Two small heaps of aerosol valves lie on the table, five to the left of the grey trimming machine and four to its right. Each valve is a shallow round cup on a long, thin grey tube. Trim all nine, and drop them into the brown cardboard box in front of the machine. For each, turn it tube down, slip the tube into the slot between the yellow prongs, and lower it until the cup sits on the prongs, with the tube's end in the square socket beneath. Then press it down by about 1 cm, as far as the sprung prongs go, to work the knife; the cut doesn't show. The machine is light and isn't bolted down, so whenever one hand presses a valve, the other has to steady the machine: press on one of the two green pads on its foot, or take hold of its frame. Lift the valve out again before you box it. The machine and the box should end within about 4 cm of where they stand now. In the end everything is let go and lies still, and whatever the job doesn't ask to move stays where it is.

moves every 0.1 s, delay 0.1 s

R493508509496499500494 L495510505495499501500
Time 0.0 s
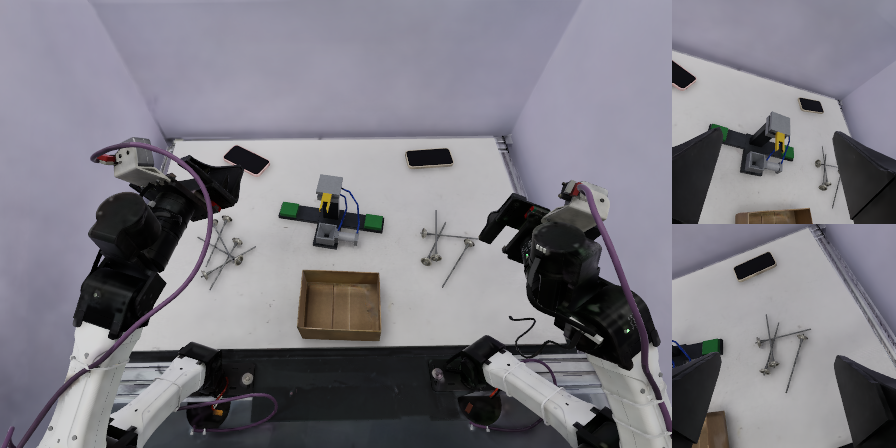C558 R583638338525529593592523468095 L451624356521503598583446484095

R486517518493498501494 L491519510490499501500
R479525527489497501486 L486529515486498502500
R475529532487497502489 L487534518483499502500
R473526534489497504492 L490534518482501502500
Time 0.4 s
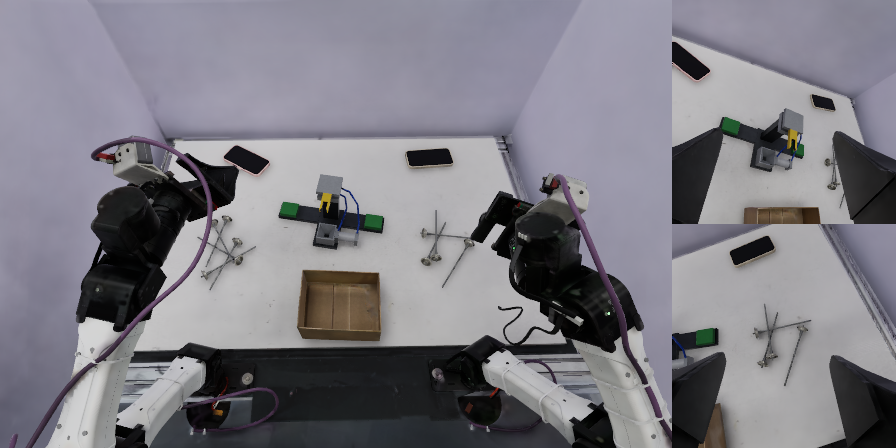C558 R579644342524537590593517468084 L446630359517512598584446492095

R480514525495498505500 L495522510487503501500
R481513524496499506490 L494518509488503501500
R480512525496499506490 L493514508489503501500
R478516529495499506493 L489517512488502502500
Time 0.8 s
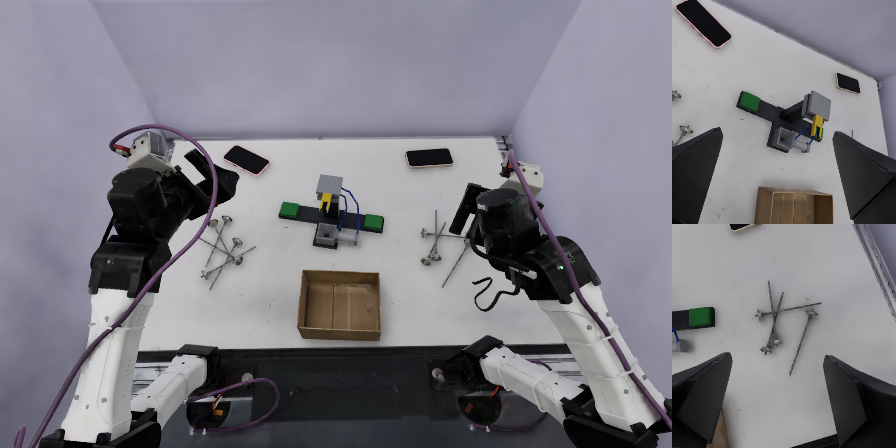C558 R572654350521550584595512470071 L442643365515532593584446505095

R482511524497500505500 L492509508492502502500
R481513526496500505489 L492513509491502502494
R480513527495500506489 L491516510489502502494
R478514530495499507492 L487518512488501503500
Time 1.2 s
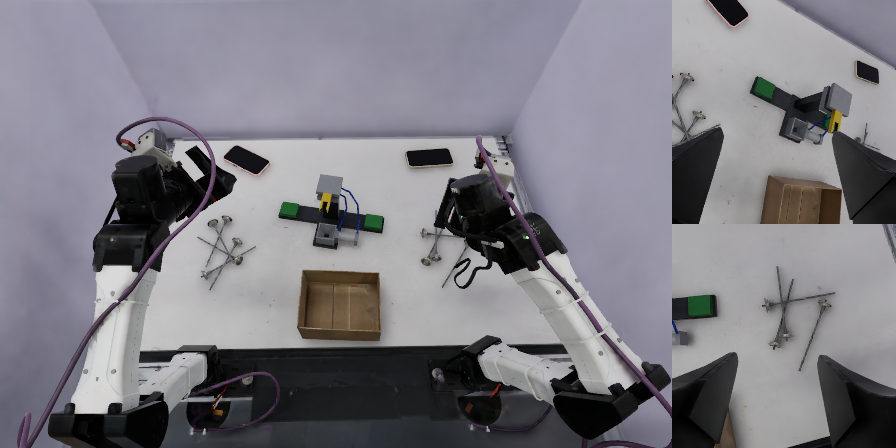C558 R566661356520559578595508470064 L439650368514544589584448512092

R483507525497500506500 L490510509492501503500
R481504527498500507490 L491513509491502503500
R479500529499500507490 L490514510490502503500
R476503534498500507492 L486517514488501503500
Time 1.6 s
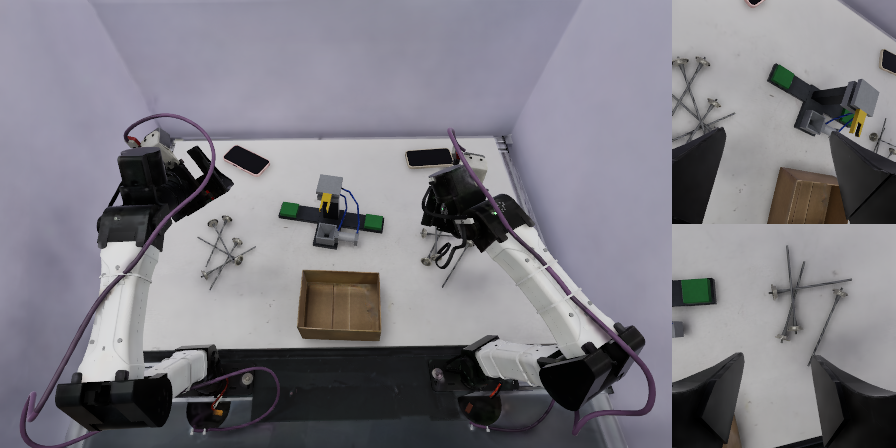C558 R561670362518569570596504471055 L436658371512556582585451520090

R481502529499500506500 L489513511491501502500
R481505528498500506489 L489516510490501502500
R481504529498500507490 L489516509489501502500
R477506534497500507493 L486518513487501503500
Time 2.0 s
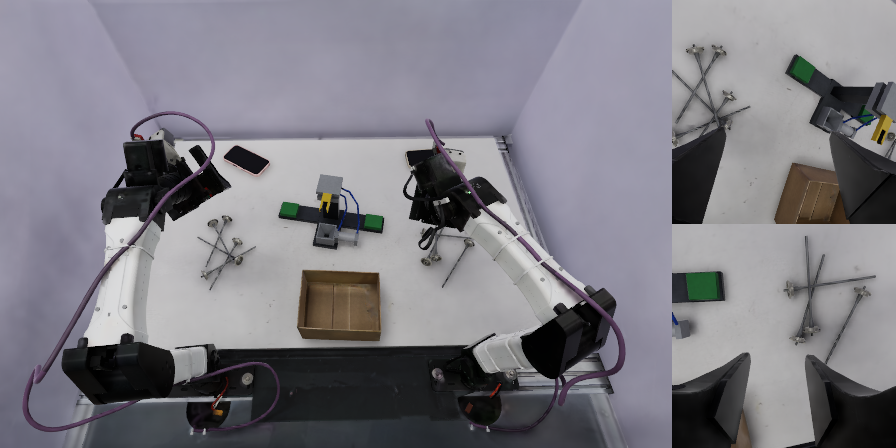C558 R554677369516576563596502473045 L432666374510567574585456528090

R482504528498500506500 L489514511490501502500
R481507527497500506489 L488517510489501503495
R480506528496500506489 L487517509489500503495
R477508534495500506492 L483519514487500504500
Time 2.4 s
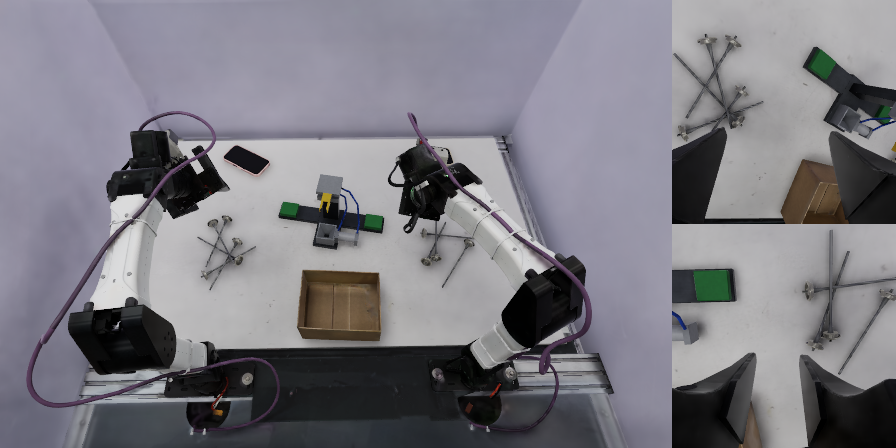C558 R548684376513582556597502475031 L428674378510577563585461534085

R483507526496500504500 L485515511490499503500
R484513521493500504490 L485519509488499503500
R484512520493500504490 L484519508488499504500
R480513527492500504492 L482520512486499504500
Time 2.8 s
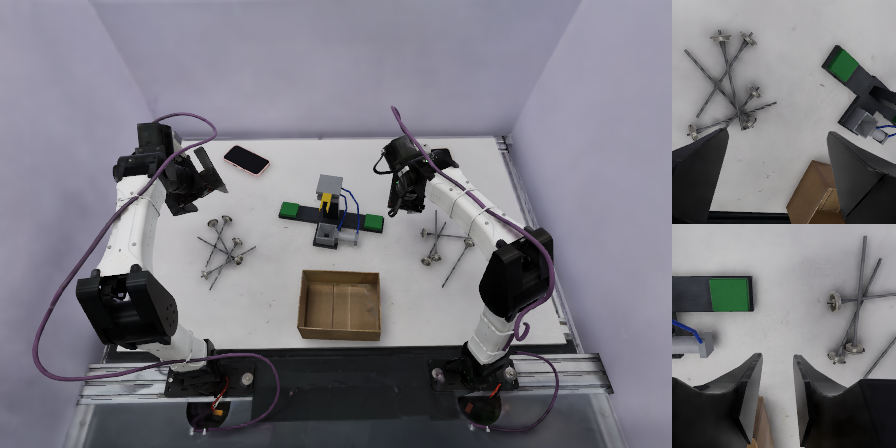C558 R541691384510587549597501477022 L425682381508585553585467540085

R486511520494501503500 L484517510489499504500
R487516517492500503489 L484521507487499503500
R486515515491500503490 L484521506486499504500
R481516523491500504493 L482522510485499504500
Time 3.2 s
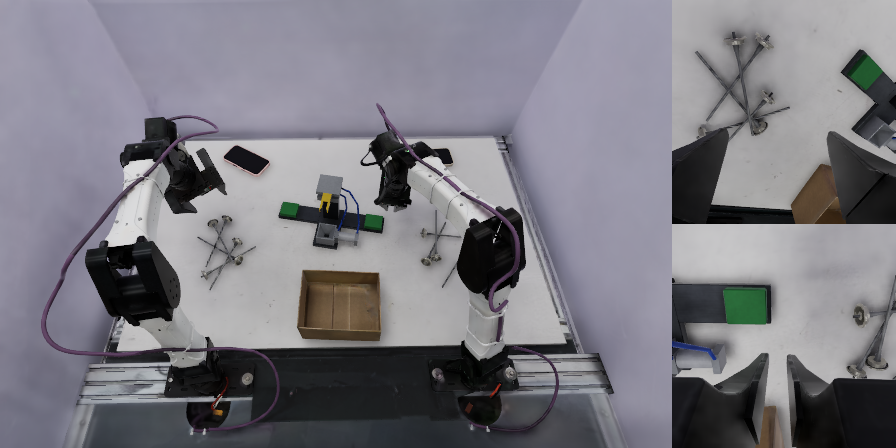C558 R535699390508591540598500479011 L421689385506591541585474545085

R486513518493500503500 L484518508488500503500
R489521510490500502489 L484522504486499503495
R490521504489500502489 L484521502485499503495
R487519508490499503495 L484520506486499504500
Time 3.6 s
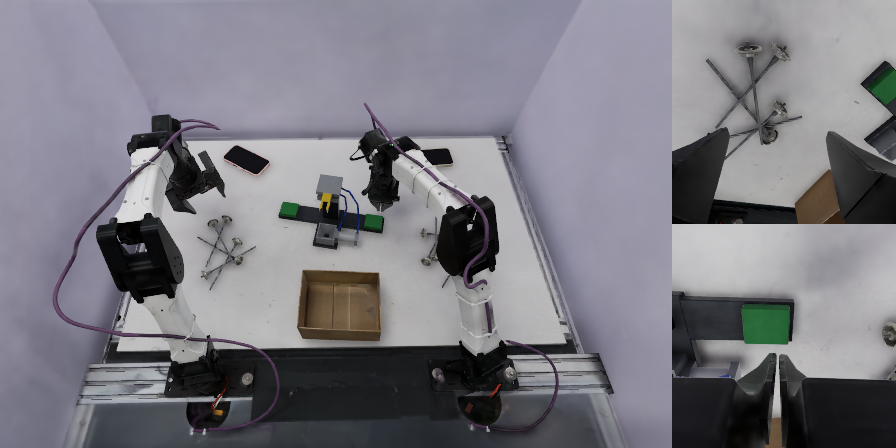C558 R530707394507595532598499480003 L418696389504595530585481549082

R489518506492499502500 L486519503487499503500
R495509501494500501500 L487520498486499503500
R499497499497500501500 L488515496487500503500
R500488501 L489511498489500503500
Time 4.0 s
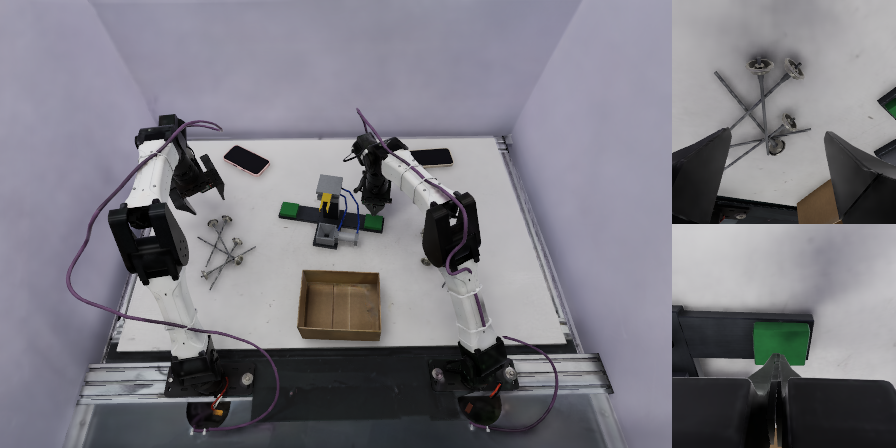C558 R527716396506597523598498481000 L415704392502598519585488552081

R500486502 L491511496490500502500
R501488502 L492509493491500502500
R501489502 L492506493492500502500
R501489502 L492505495492500502500
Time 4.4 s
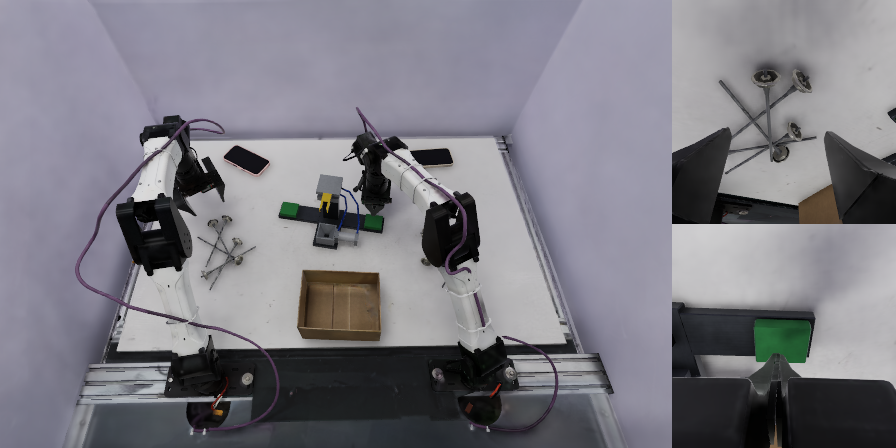C558 R527715396506597522598498482000 L413708393501599512585493553081

R501492502 L492505496493500502500
R502495501 L492506495492499501500
R502497500 L494505493493500501500
R501497501 L494501493494500501500
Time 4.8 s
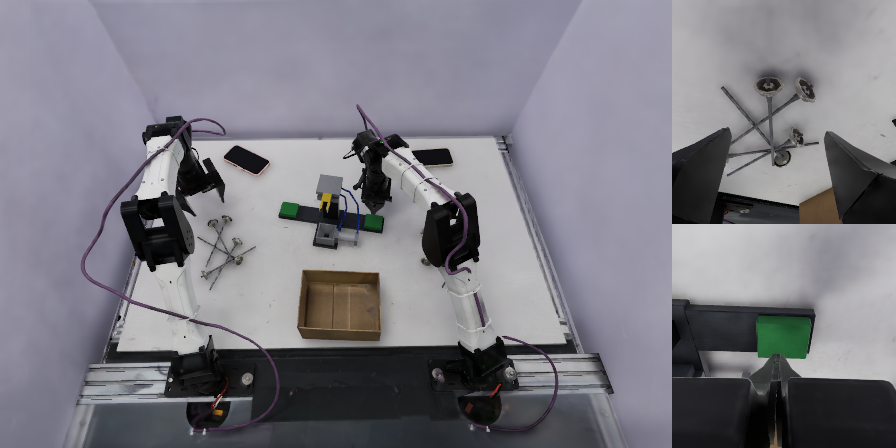C558 R527713396505597523598499481000 L412710394500600509585496553081

R501497501 L495498492496500501500
R500497501 L495496493497500501500
R500497501 L495497493497500501500
R500497501 L495497493497500501500
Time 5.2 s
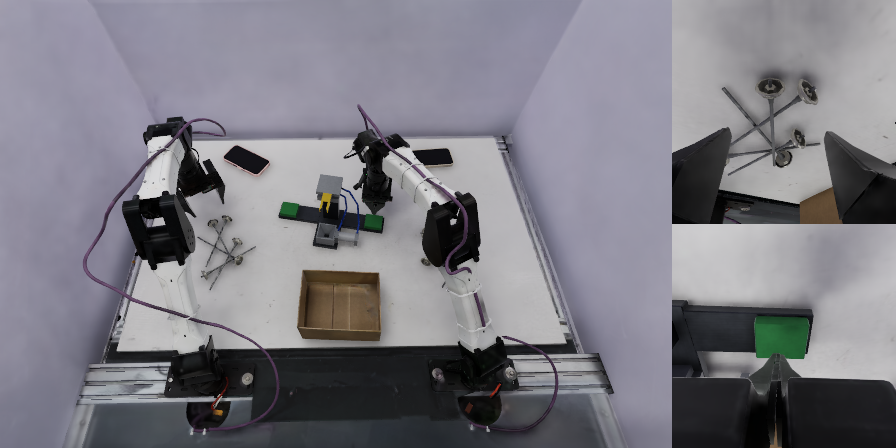C558 R527713396505597522598499481000 L412711394500600507584497553081

R500497501 L496497494
R500497501 L497497496
R500497501 L499499498
R499497501
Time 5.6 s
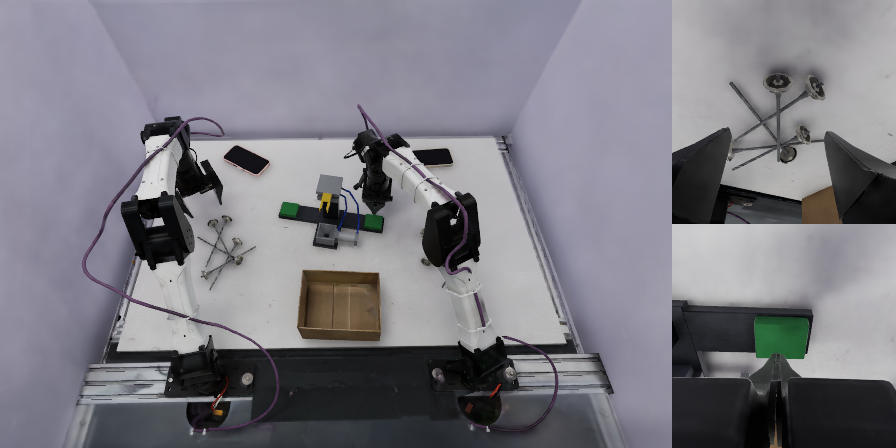C558 R527713396505597522598499481000 L411710392499600505584498554081

R499497501 L500502500
R499497501 L501502501
R500497501 L501502501
R499497501
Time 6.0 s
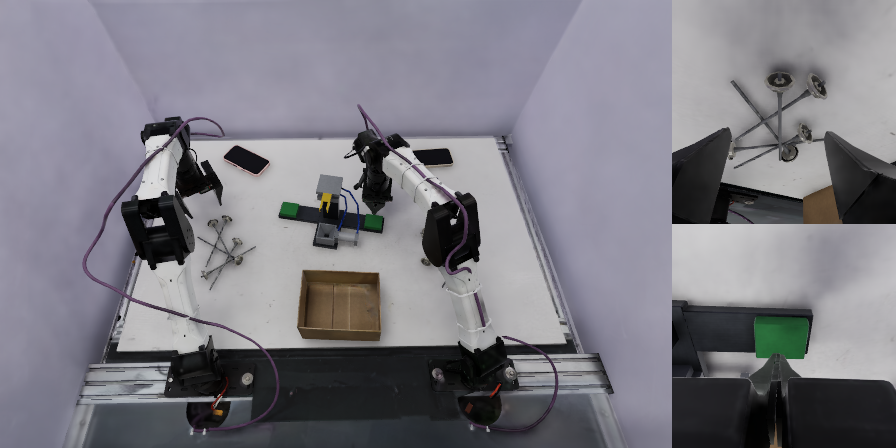C558 R527713396505597522598499481000 L411710392499600504585499553081

R499498500
R500498500
R500498500
hold
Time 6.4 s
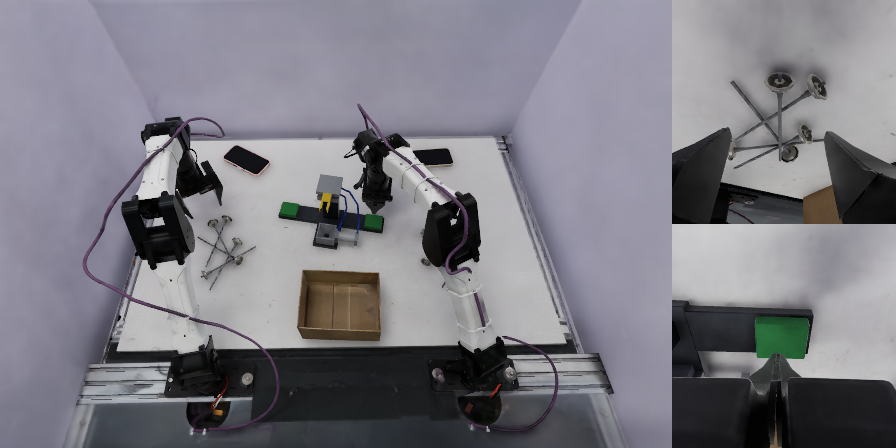C558 R527713396505597523598499481000 L411710392499600504585499553081

hold
hold
hold
R501507497 L501508499500500500483
R502512494 L501517497500501499483
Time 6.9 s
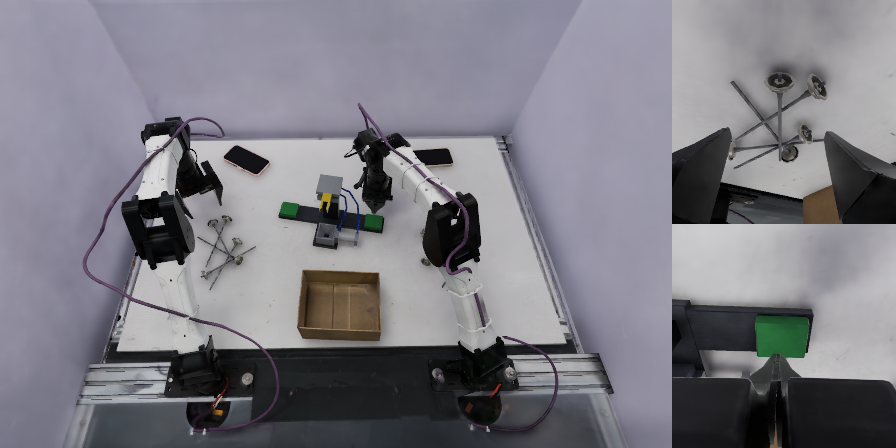C558 R527712396505597523598499481000 L411710392499600504585499553078

R503521494 L501529495499501499465
R502526495 L501531497500501499476
R500528499 L501524503503501499484
R499523501 L500511507505501500500
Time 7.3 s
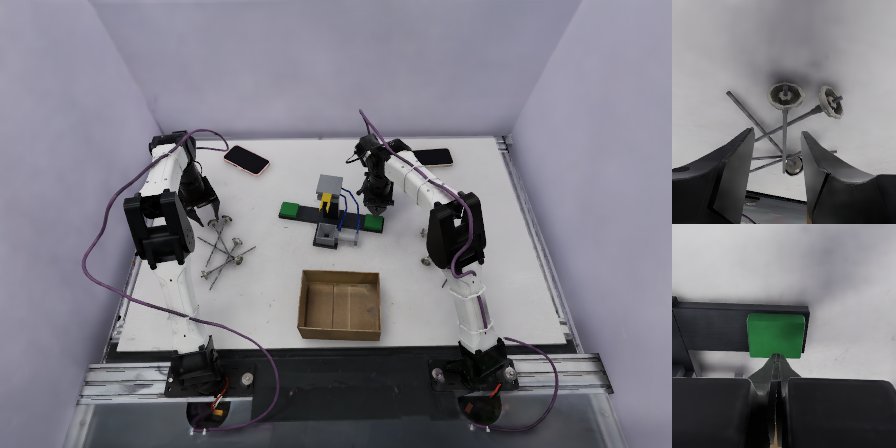C558 R528716394505597523598499481000 L412721388500600497585501553041

R499520502 L500509507506501500500
R499517502 L500509505505501500500
R500519500 L501510502503501499500
R501518498 L501506503504501499500
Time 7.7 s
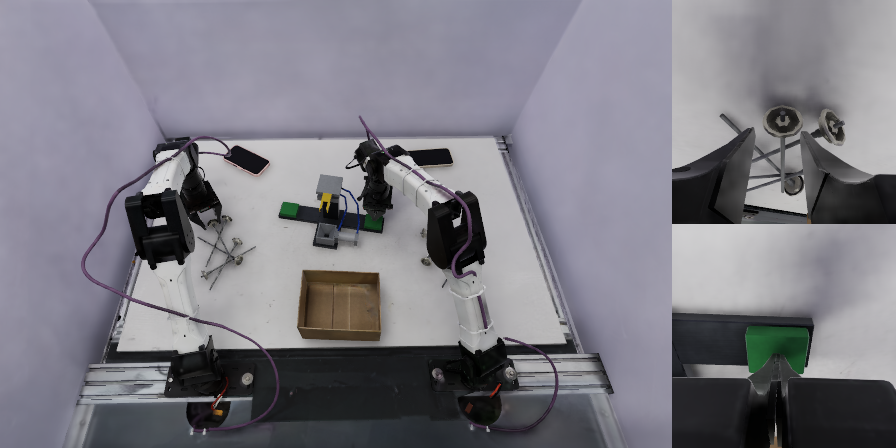C558 R528720394505597524598500481000 L411726389500600499585501553041

R501518499 L501504504504501500500
R501520499 L501505502503501500500
R501522499 L501505502
R501524499 L501505502
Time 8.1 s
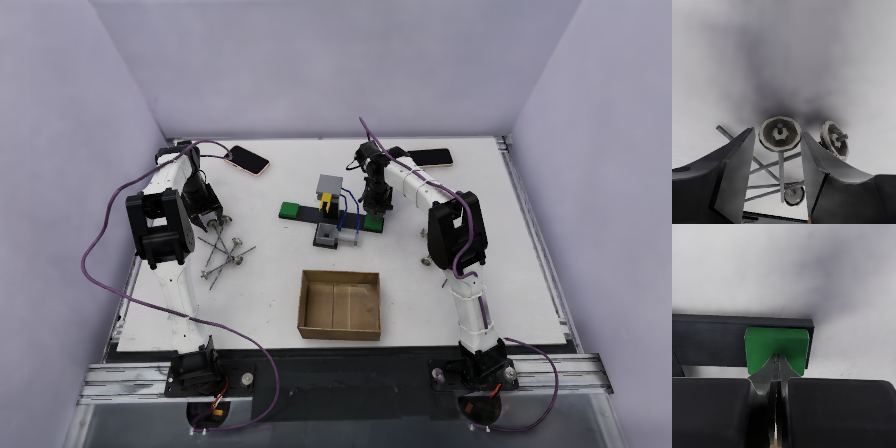C558 R528720394504597525598500481000 L411729389500600500585500553041

R501524499 L501504501
R501524499 L501502500
R501524499
R501524499 L501498500
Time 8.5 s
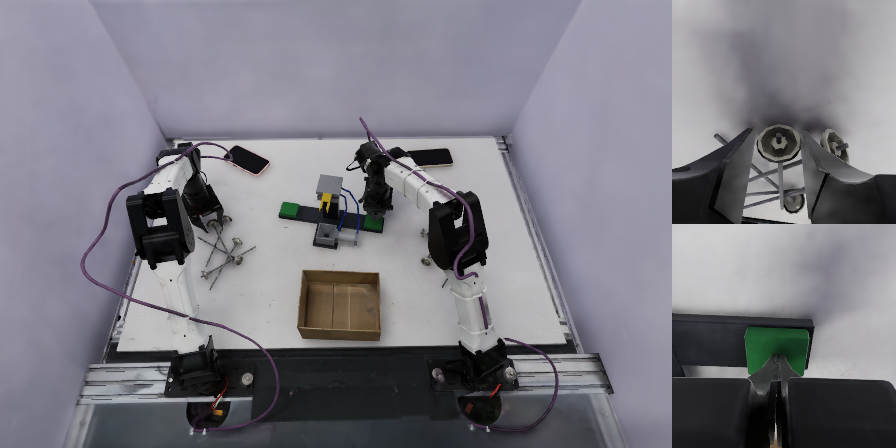C558 R528720394504597525598501481000 L411730390499600501585500553041

R501524499 L502498499
R501524499 L502498499
R501524499 L502498499
R501524499497500499500 L501498499
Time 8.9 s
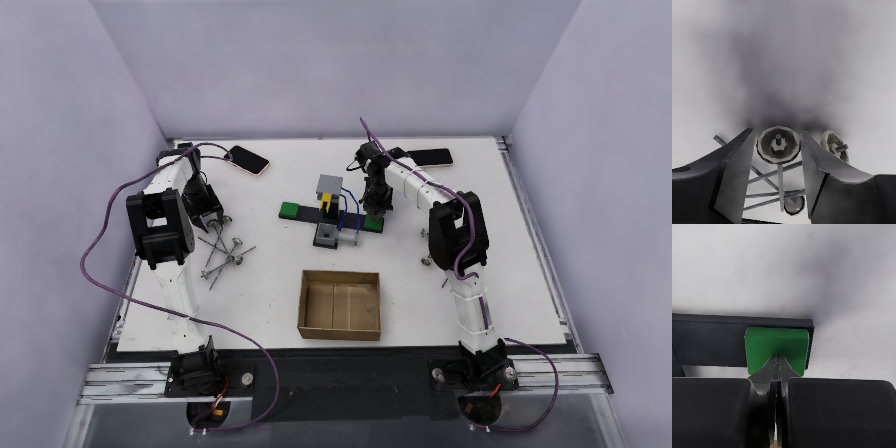C558 R528720394504597526598501481000 L411731390499600502585500552041

R501524499497500499500 L501498499
R501524499497500499500 L501498499
R501524499497500499500 L501498499
R501524499497500499500 L500498499
R501524499497500499500 L500498499
R500524499497500499500
R501524499497500499500 L500498501
R501524499497500499500
R501523499497500499500 L500498501
R501523499497500499500 L500498501
R501524499497500499500 L500498501
R501524499497500499500 L500498501
R501524499497500499500 L500498501
R501523499497500499500
R501524499497500499500
R501524499497500499500
R501524499497500499500
R501524499497500499500
R501524499497500499500
R501524499497500499500
R501524499497500499500
R501524499497500499500
R501524499497500499500 L500500501500500500460
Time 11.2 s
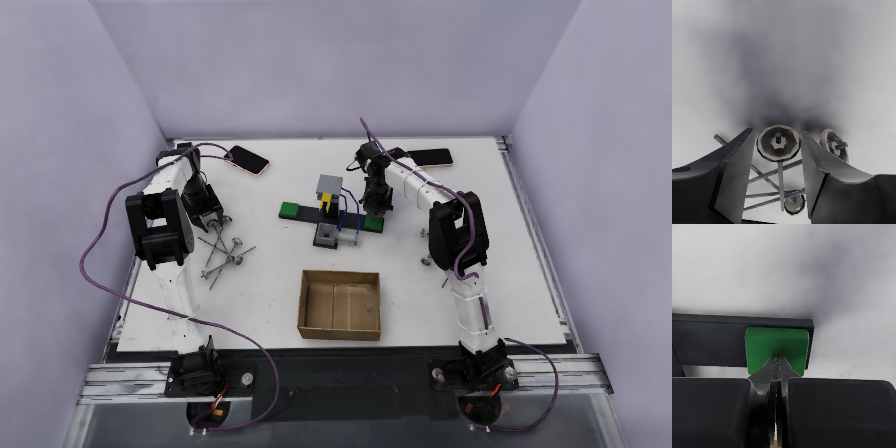C558 R528720394504597526598501481000 L411730390499600502585499552041

R501523499497500499500 L500500501500500500460
R501524499497500499500 L500500501500500500470
R501524499497501499500 L500500501500500500470
R500524499497500499500 L500500501500500500470
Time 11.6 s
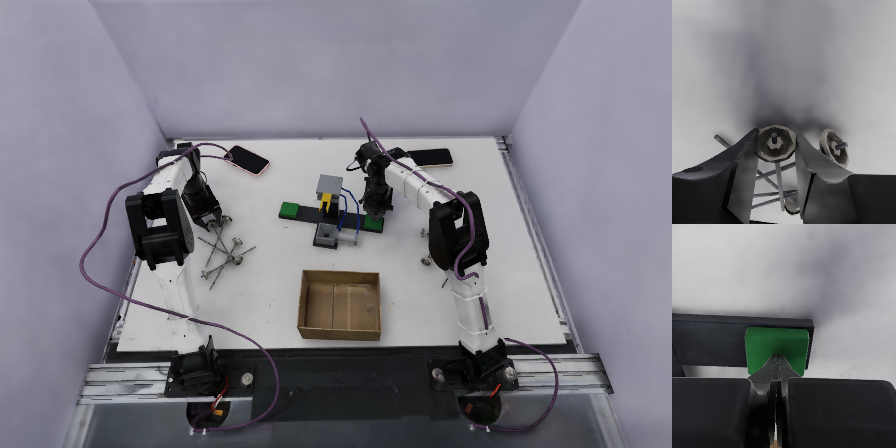C558 R528720394504597526598501481000 L411730390499600502585499552031

R501524499497500499500
R501524499497500499500
R501524499497500499500
R501524499497500499500
R501524499497500499500
R501524499497500499500 L500502498
R501524499497500499500
R501524499497500499500
R501524499497500499500
R501524499497500499500
R501524499497500499500
R501524499497500499500
R501524499497500499500
R501524499497501499500
R501524499497500499500
R501524499497500499500
R501524499497500499500 L501488500501500500490
R501523499497500499500 L502475502503501500490
R501523499497500499500 L507461502510504501490
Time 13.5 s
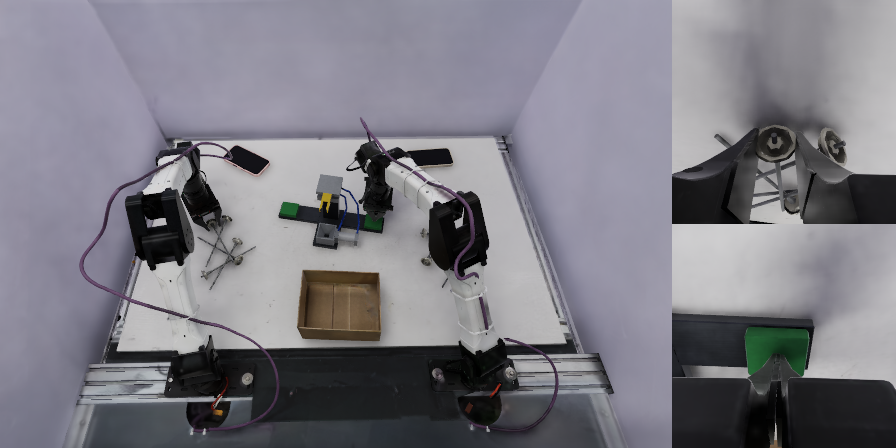C558 R528720394504597526598501481000 L411730390499600502585499552031

R501524499497500499500 L511446504518507501490
R501524499497501499500 L517438503525509502490
R500524499497500499500 L523439504528511502490
R501524499497500499500 L529449507530512503490
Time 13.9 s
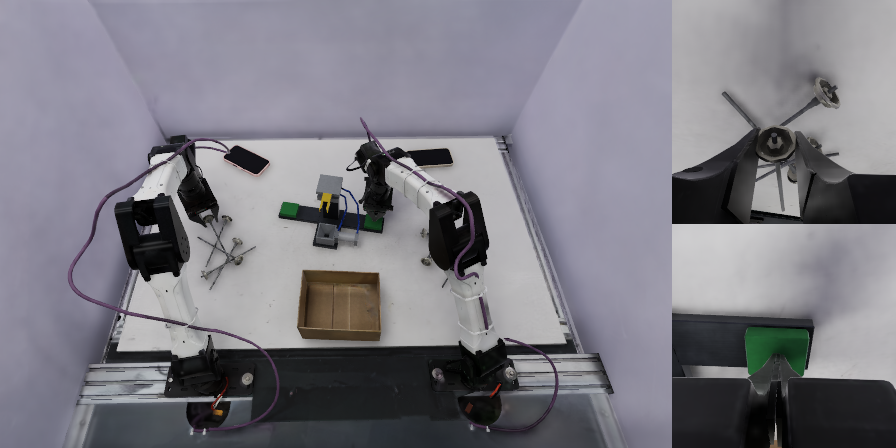C558 R528720394504597526598501481000 L414716387499599514588494548031

R501524499497500499500 L531459508529512502490
R501524499497500498500 L533466507528512502490
R501524499497500499500 L534465507529512502490
R501523499497500499500 L536463508531511502490
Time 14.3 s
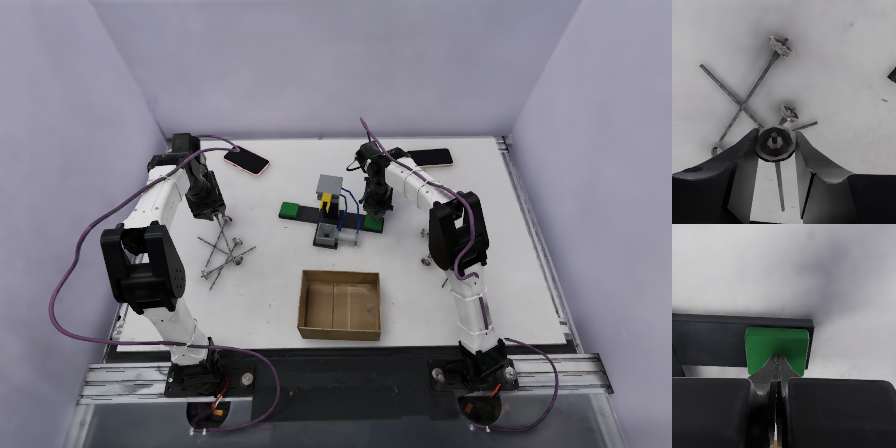C558 R528720394504597526598501481000 L425703384500592539593486533031

R501524499497500499500 L538462507532511502490
R501524499497500499500 L539462508533510502490
R501524499497500499500 L539464508532510502490
R501524499497500499500 L538466508532509502490
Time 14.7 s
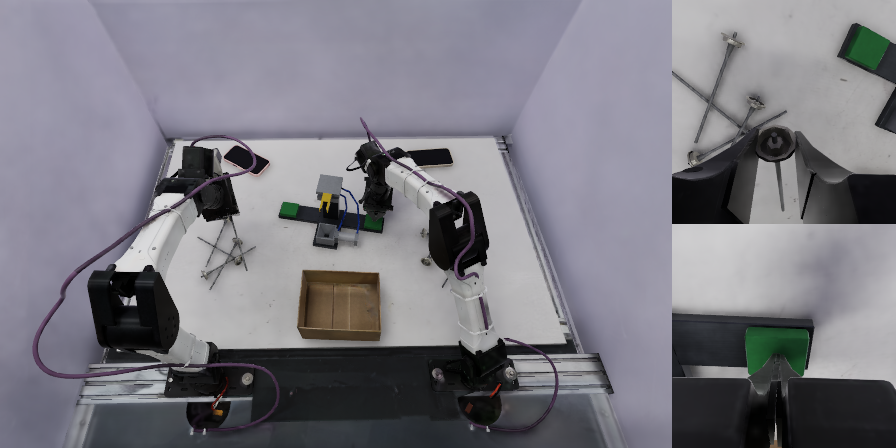C558 R528720394504597526598501481000 L436695380505581558596481518031

R501524499497500499500 L537467508531507502490
R501524499497500499500 L526473511525504502490
R501524499497500499500 L527472511526503501490
R501524499497500499500 L528471509527503501490
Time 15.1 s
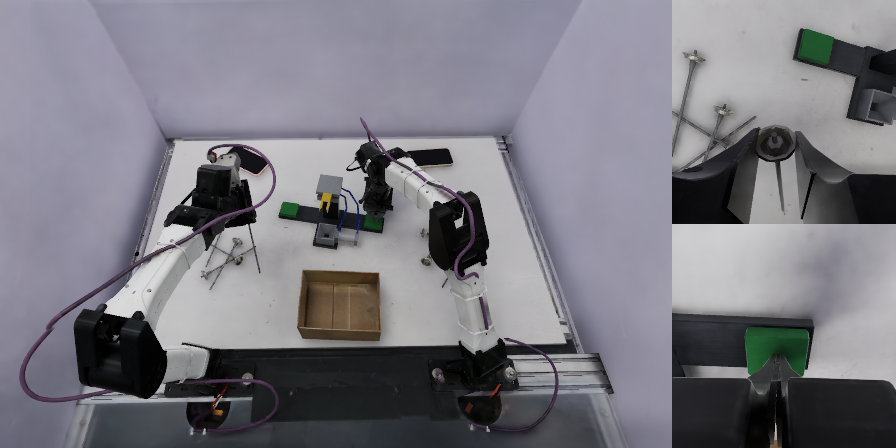C558 R528720394504597526598501481000 L448689378511567574598481502031

R501524499497500499500 L523477508523502501490
R501524499497500499500 L529472506525504500490
R501524499497500499500 L530467507527503500490
R501523499497500499500 L524473507523502500490
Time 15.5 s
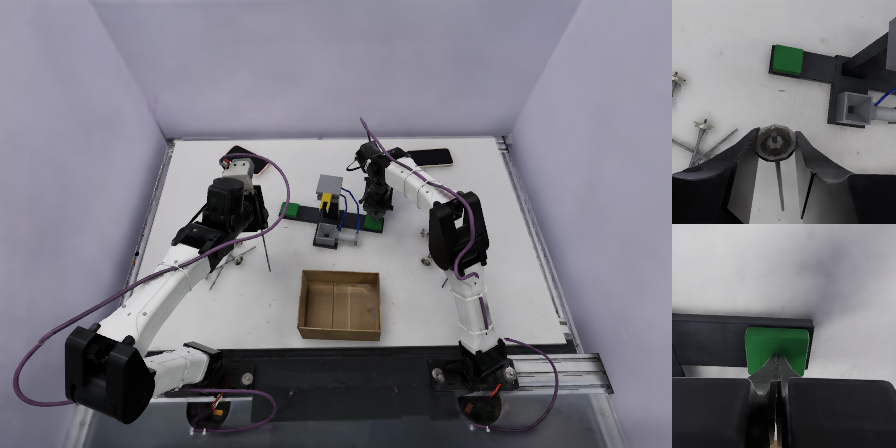C558 R528720394504597526598501481000 L456685376516554583598483492031

R500524499497500499500 L530472504525504500490
R501524499497500499500 L530468504527503499490
R501524499497501499500 L523473505524501499490
R501524499497500499500 L530471502525503498490
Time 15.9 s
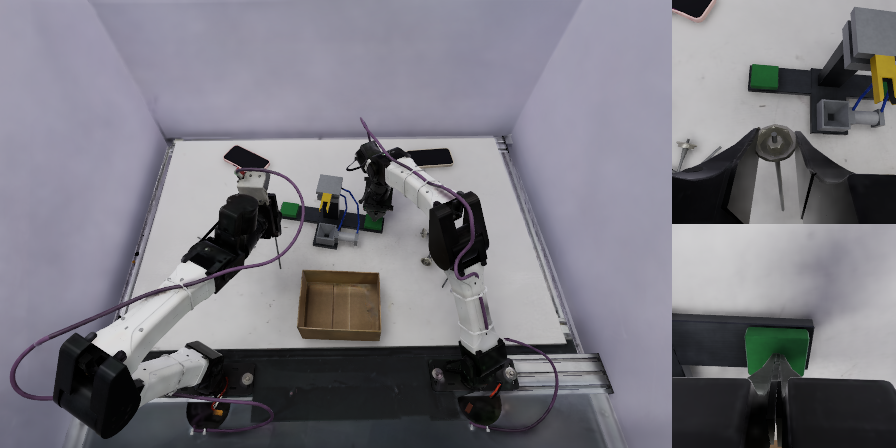C558 R528720394504597526598501481000 L466682373522540589597487481031

R501524499497500499500 L531467502528503498490
R501524498497500498500 L525471503524501497490
R501524499497500499500 L529470500524503497490
R501524499497500499500 L525468502524501496490
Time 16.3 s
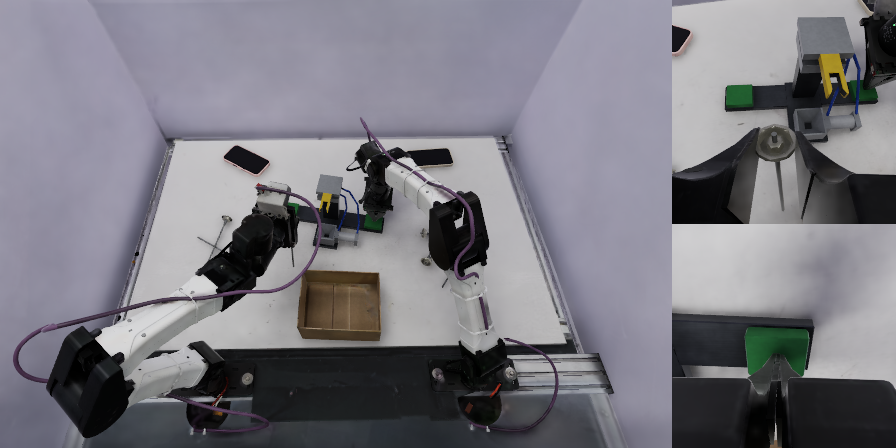C558 R528720394504597526598501481000 L476679371530526592596493471031

R501524499497500499500 L526471501524501496490
R501524499497500499500 L521478501518501496490
R501523499497500499500 L516482503516499496490
R501524499497500499500 L513482504514499496490
